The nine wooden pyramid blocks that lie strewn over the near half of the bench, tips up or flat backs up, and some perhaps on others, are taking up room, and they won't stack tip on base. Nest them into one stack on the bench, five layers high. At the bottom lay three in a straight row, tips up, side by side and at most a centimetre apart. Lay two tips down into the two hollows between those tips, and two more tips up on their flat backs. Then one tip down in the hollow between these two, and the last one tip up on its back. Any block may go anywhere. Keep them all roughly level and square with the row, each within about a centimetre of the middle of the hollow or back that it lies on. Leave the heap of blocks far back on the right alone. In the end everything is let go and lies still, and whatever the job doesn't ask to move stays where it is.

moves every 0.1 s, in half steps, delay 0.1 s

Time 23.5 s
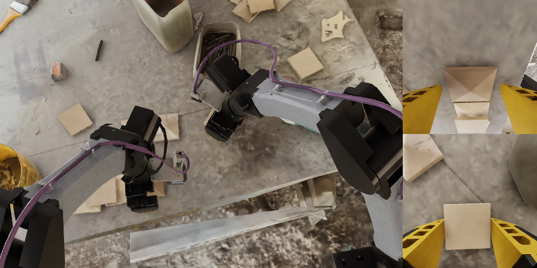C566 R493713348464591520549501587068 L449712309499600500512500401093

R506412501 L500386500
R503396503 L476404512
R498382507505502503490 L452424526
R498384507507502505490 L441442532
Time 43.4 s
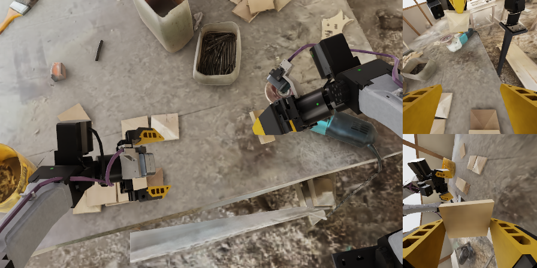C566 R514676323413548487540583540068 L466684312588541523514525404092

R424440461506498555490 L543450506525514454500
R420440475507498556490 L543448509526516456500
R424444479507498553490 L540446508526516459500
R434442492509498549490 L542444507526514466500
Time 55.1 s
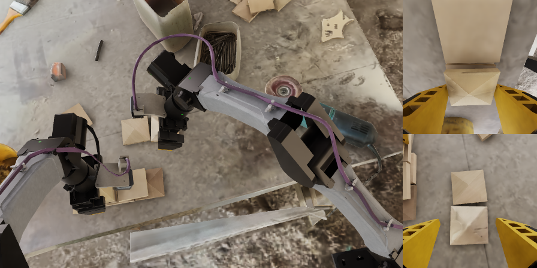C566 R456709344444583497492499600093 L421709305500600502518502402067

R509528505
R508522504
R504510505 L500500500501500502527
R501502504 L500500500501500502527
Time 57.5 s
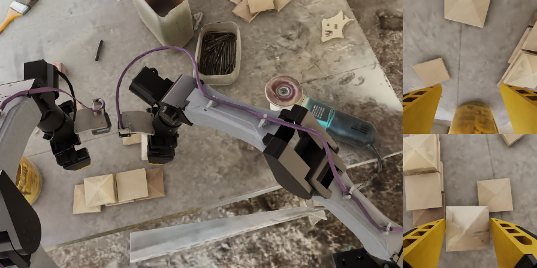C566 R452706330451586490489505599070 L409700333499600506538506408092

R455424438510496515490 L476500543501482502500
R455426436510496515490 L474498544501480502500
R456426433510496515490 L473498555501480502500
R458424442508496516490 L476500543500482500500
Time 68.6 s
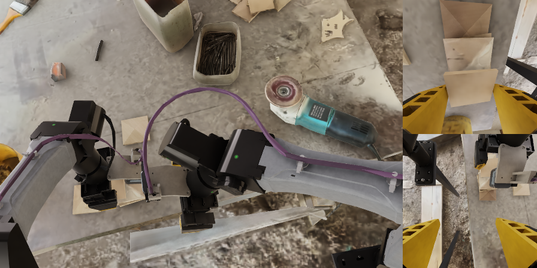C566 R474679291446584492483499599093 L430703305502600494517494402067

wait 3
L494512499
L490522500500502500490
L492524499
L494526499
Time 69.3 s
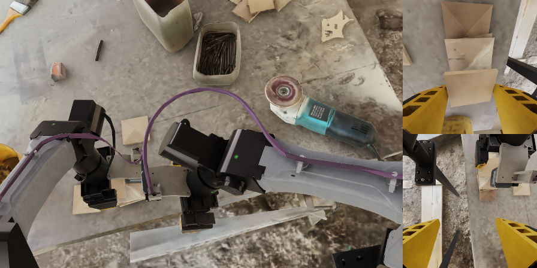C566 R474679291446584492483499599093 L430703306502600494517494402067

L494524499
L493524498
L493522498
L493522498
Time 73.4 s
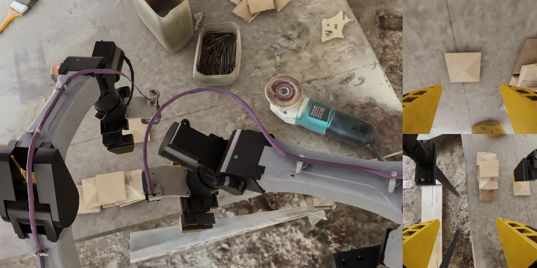C566 R474679291446584492483499599093 L437704341501600500515499401093

L516504526
L515502521
L512498518
L511496517
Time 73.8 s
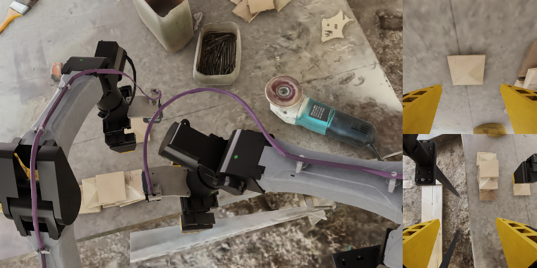C566 R474679291446584492483499599093 L437705342501600501515500401093

L510494515
L511494514
L509496511
L505498503
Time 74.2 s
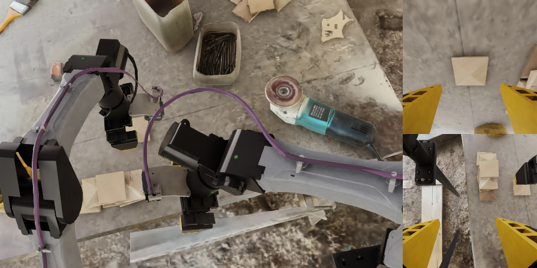C566 R474679291446584492483499599093 L438704344501600503516502401093

hold
hold
hold
hold
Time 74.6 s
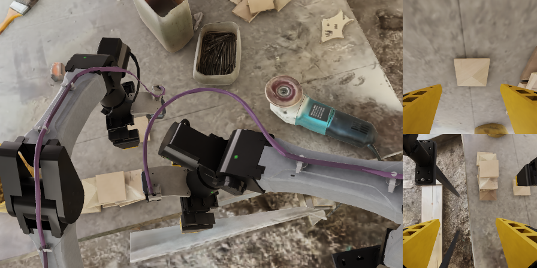C566 R474679291446584492483499599093 L439704345500600503516503401093

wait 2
L500518497
L500538497
L500552497
L499562496
L499556496
L500542500
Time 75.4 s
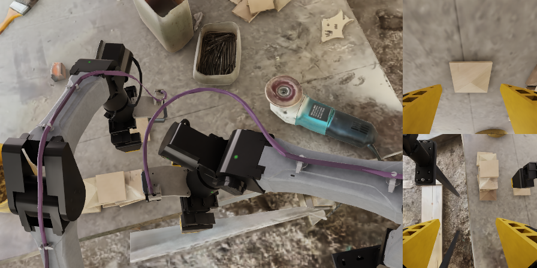C566 R474679291446584492483499599093 L439710344500600501516501401093

L500528503
L501518502
L500516497
L499516493
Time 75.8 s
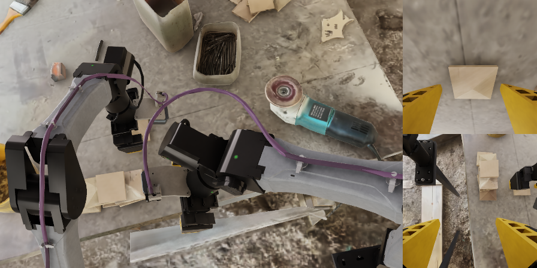C566 R474679291446584492483499599093 L439712345500600503516503401093

L499518493
L498518491
L499514493
L499506498
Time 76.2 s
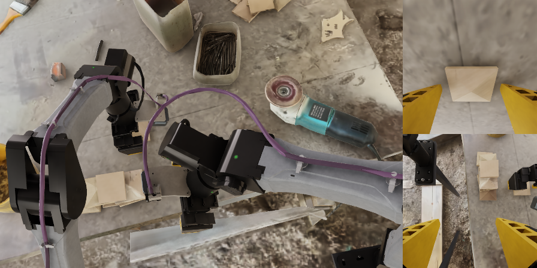C566 R474679291446584492483499599093 L439714344500600502516502401093

L500506500
L500506500
L500506500499500498460
L500506500499500498460
L500506500500500500460
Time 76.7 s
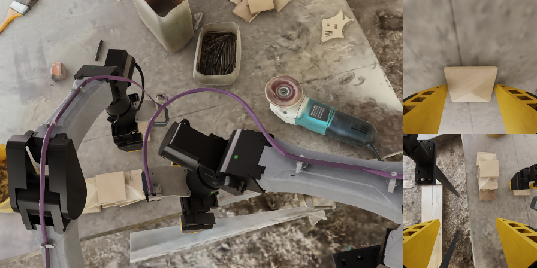C566 R474679291446584492483499599093 L439714344500600502516502401068

L500506500500500500460
L500490500500500500460
L500474500500500500460
L500446500
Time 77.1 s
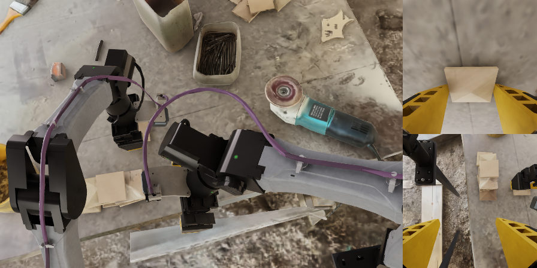C566 R474679291446584492483499599093 L439714344500600502516502401068

L500418500
L500376500
L499348496
L497356487
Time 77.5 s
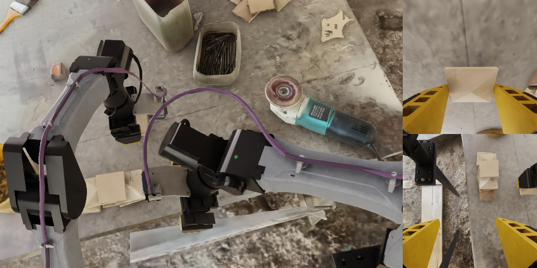C566 R474679291446584492483499599093 L439705347501600504516503401068

L495378475493500501490
L487428433488500502490
L480462406488500502490
L474480385490500500490
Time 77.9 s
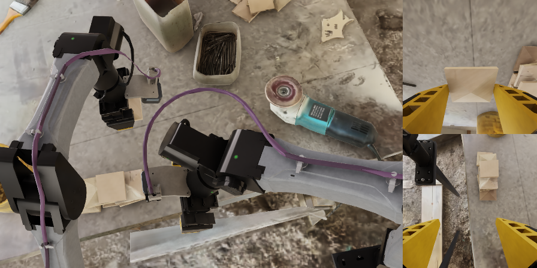C566 R474679291446584492483499599093 L438694343500600500516500401068

L475468402
L478462425516500497490
L477470434519500498490
L480474460516500497490
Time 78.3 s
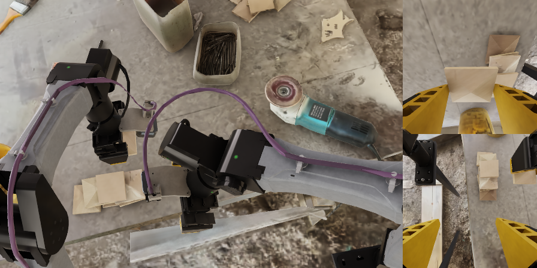C566 R474679291446584492483499599093 L436694324499600495516495401068

L479480458514500499490
L478482454514500499490
L475486438512502498490
L477478452514502499490
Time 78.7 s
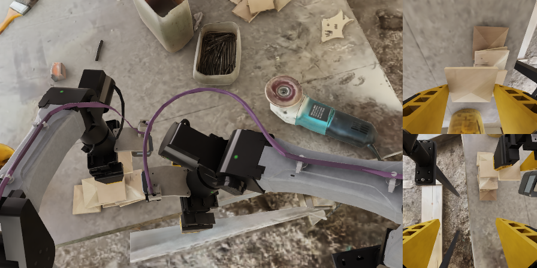C566 R474679291446584492483499599093 L434696316499600495517495402068

L482484471514502499490
L485496481514502499490
L486502483512504498490
L487500487512504498490
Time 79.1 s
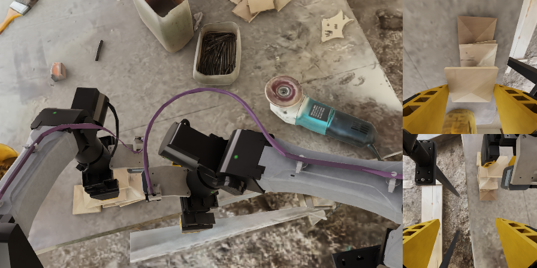C566 R474679291446584492483499599093 L432699308500600496518496402068

L489492493512502498490
L490488498514502499490
L490486498512502498490
L491486495512502498490
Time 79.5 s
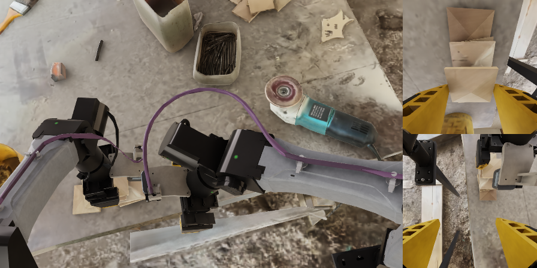C566 R474679291446584492483499599093 L431702306500600496518496402068

L491486495512502498490
L491486495510502500490
L492482499510502500490
L491478505510502500490
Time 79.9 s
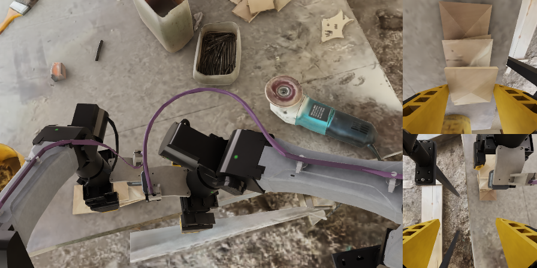C566 R474679291446584492483499599093 L431703305500600497518497402068

L491478505510502500490
L493476503510502500490
L493476503510502500490
L491476502509502498490
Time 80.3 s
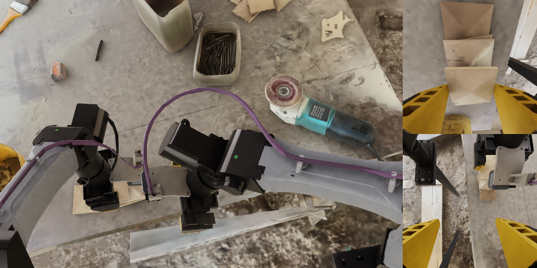C566 R474679291446584492483499599093 L431703305500600498518498402068

L494480502507502499490
L497490500
hold
hold
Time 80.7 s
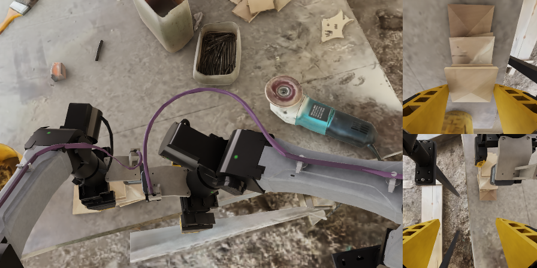C566 R474679291446584492483499599093 L430701306500600502517502402068

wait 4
L497510497
L497520497
L497522497
L498518504
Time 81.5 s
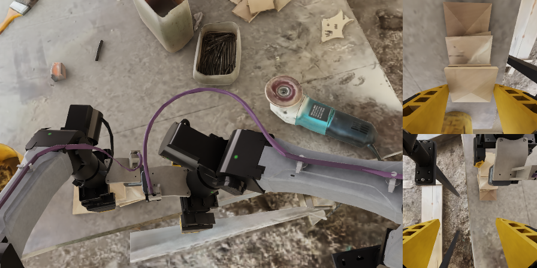C566 R474679291446584492483499599093 L429702304500600500517500401068

L498512510
L499510511
L498510510
L498510510
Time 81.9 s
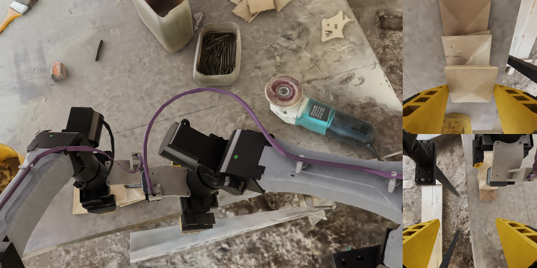C566 R474679291446584492483499599093 L429703304500600501517501401068

L498510510
L498508507
L498508504
L500508500
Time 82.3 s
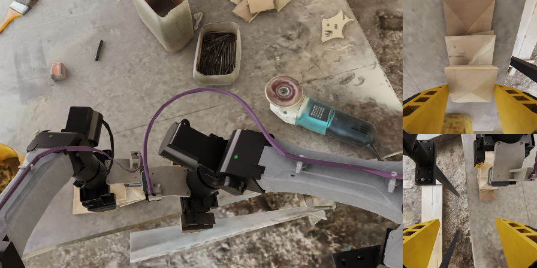C566 R474679291446584492483499599093 L429703305500600502517502401068

L500506500
L502504499
hold
hold
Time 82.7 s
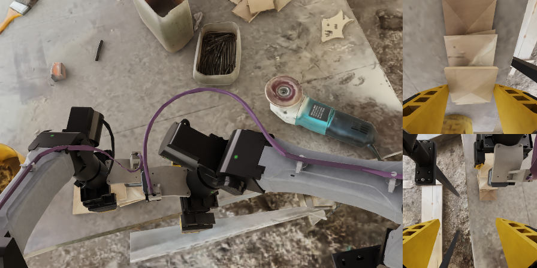C566 R474679291446584492483499599093 L429704305500600501517501401068

L500500500500498500526
L500500500500498500526
L500484500500498500523
L500468500
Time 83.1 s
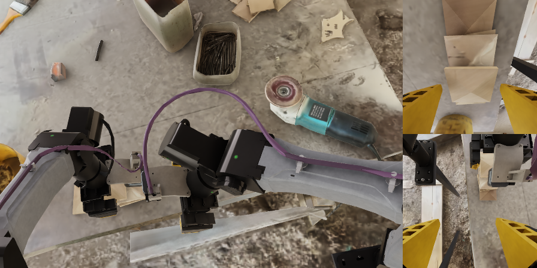C566 R474679291446584492483499599093 L429704305500600502517501401092

L500440500
L500414500
L500398500
L500396490
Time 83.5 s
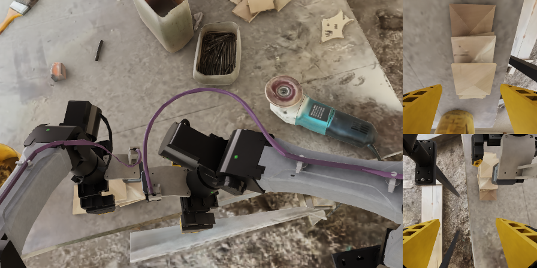C566 R474679291446584492483499599093 L429697308500600502517502401092

L499386483
L498376478
L500402477
L499436473
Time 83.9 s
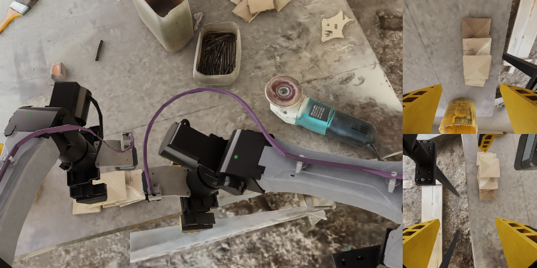C566 R474679291446584492483499599093 L430683310500600504517504402092

L496466467
L497474474
L499474483
L499474486
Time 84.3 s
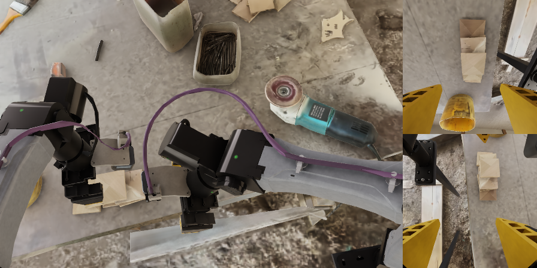C566 R474679291446584492483499599093 L429682307500600500517500401092

L500474490
L499478496
L500488500
hold
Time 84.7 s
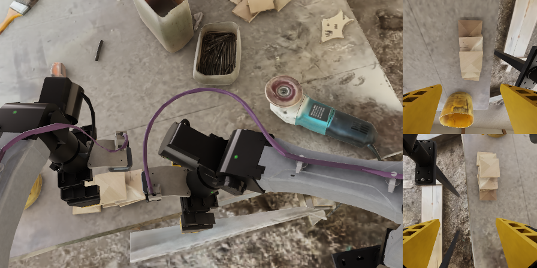C566 R474679291446584492483499599093 L429678305500600501517501401092

hold
hold
hold
hold
hold
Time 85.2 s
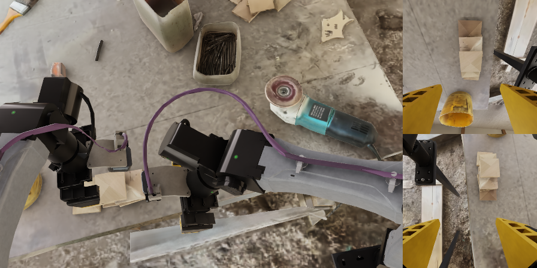C566 R474679291446584492483499599093 L429678305500600501518501402092

hold
hold
hold
hold
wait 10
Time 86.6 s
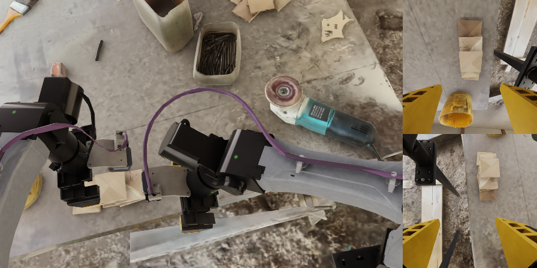C566 R474679291446584492483499599093 L429678305500600501518501402092

done
